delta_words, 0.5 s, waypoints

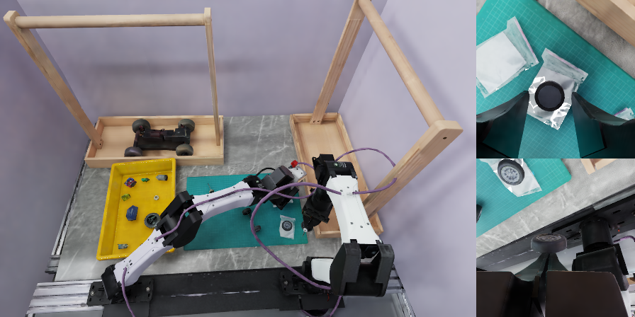R 228 829 312, -6 99 -9, 85 0 -53, 1. L 172 938 470, 53 74 42, 64 -1 -77, 51. Camera 972, 1 82 57, 100 -1 0

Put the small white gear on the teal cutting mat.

R close 1 L left 33 up 51 near 17 tipaway 4 ccw 1 tipright 1 open 1
